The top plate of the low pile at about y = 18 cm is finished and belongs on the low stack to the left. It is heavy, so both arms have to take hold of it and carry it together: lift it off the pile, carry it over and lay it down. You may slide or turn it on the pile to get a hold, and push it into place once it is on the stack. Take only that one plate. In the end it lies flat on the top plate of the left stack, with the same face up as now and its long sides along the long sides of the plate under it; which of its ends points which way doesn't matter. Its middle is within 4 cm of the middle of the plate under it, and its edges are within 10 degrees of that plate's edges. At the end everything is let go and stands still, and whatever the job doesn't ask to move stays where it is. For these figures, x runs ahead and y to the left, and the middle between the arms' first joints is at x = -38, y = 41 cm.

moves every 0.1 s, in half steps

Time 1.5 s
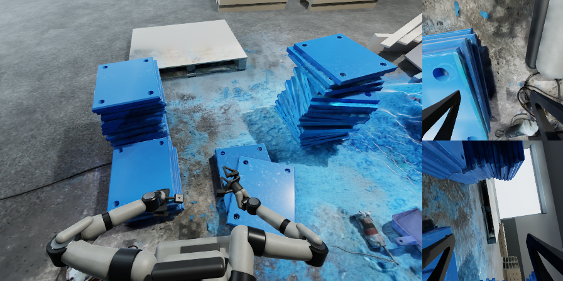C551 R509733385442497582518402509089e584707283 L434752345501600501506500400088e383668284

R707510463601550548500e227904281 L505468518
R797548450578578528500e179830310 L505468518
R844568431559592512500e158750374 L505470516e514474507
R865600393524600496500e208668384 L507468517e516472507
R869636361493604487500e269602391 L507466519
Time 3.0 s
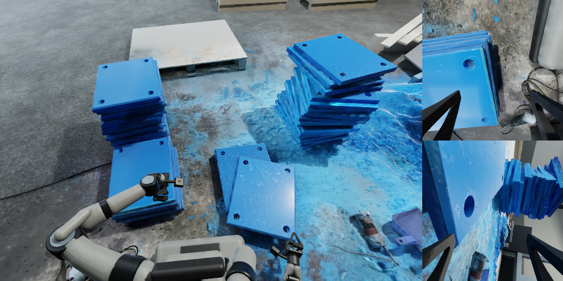C551 R601789312528526592506404526089e521751228 L436732356501600501507501400088e388659287

R501562462492506503500 L504492504
R499536480 L504494504
R496514494 L504496502
R496510498e493508516
R496502500e493506514
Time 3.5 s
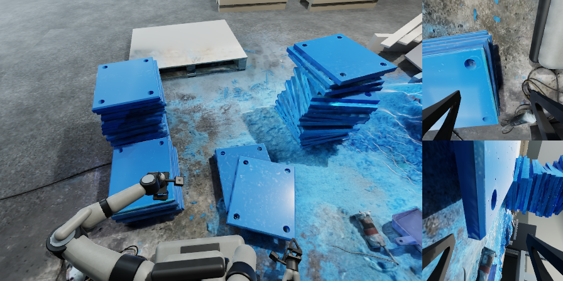C551 R601795309529528591506404528089e520753231 L436732357501600501507501400088e388659288

hold
R496504498
R496504498
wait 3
R506510521500498502500
R515520543
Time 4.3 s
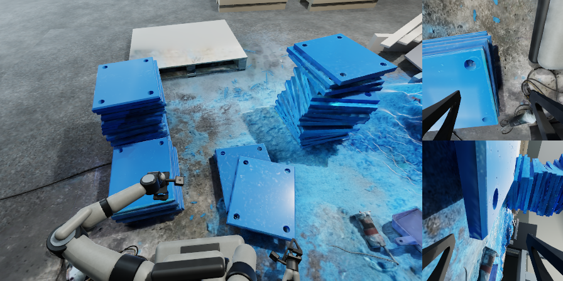C551 R602797309529529591508404528089e521754233 L436731357501600500507500400088e388659288

R523524570502494502500
R526522584504492500500e545524572
R527518572502494498500e539520571
R519510564504496498500
R511512537504496498460
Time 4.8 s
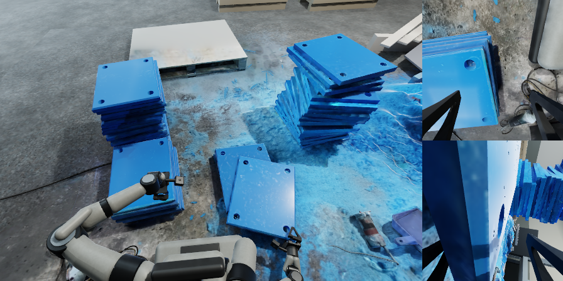C551 R607803325524528593507404527082e529758245 L436731357501600500507500400088e388659288

R507526515502498498460
R504518502500500498460
R504504502500500500460
R502508500496500500460
R502508500496500500460
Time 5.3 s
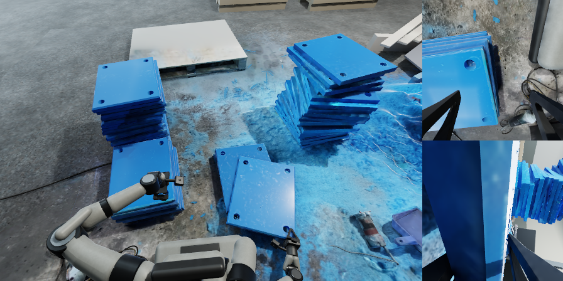C551 R607804326524525594506403524042e532758246 L436731357501600500507500400088e388659288

R502508500496500500460
R502508500
R502510498
R502510498
R502510498
R502510498
R502510498
R502510498
R502508498
R504498502498500500490
R506486506500500498490
R507478511504500498490
R507472515506500496490
R511464517508500497490
R512454521510498495490
R514442525515498493490
R514430527517498493490
R516414531521498492490
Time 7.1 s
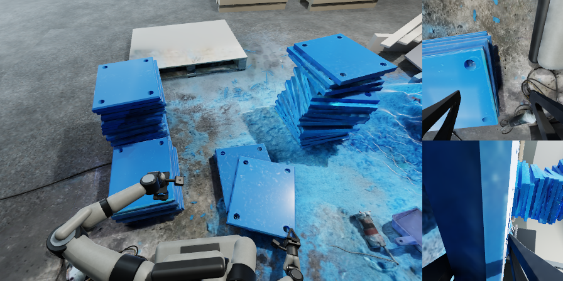C551 R607804326524526594507403525042e532758247 L436731357501600500507500400088e388659288

R516404533523498490490
R514398533523498490490
R512394533525498490490
R509388535525496490490e493504518
R509386535523496492460e490504521
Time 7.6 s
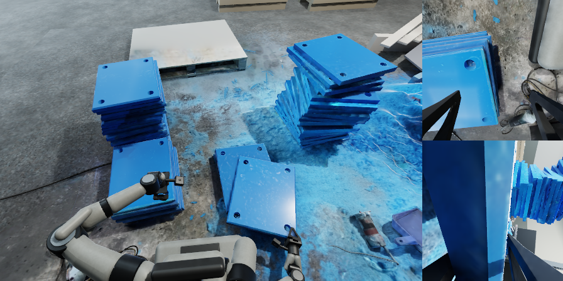C551 R607798326523527594507404526040e529758247 L436731357501600500507500400088e388659288

R507382535523496492460
R505382536525496490461
R503380536525496490490
R503380536525496492462
R501378538525494492463
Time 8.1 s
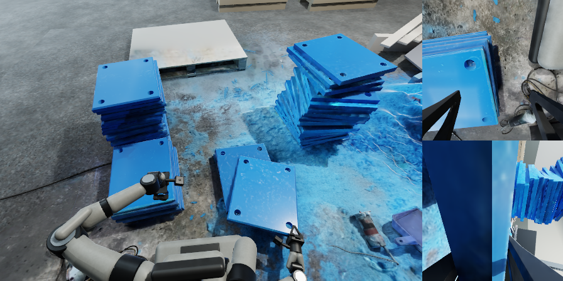C551 R607790327523528593507404527036e526758247 L436731357501600500507500400088e388659288

R499378538525494490464
R499378540523494490490
R497376540523494492490e498504522
R495374542523494492490e498504524
R495374542525494490490
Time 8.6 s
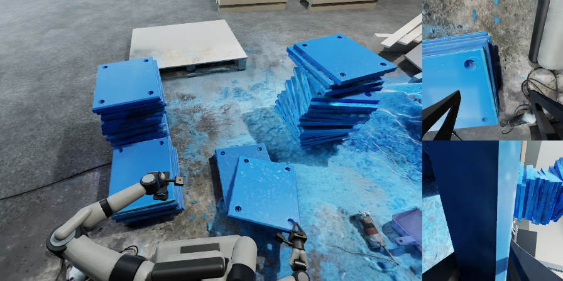C551 R607780329523530593508404529032e524758249 L436731357501600500507500400088e388659288

R495374544525492490490
R495374546523492492468
R494368548521492492469
R492364550521492490469
R492360554521492490490
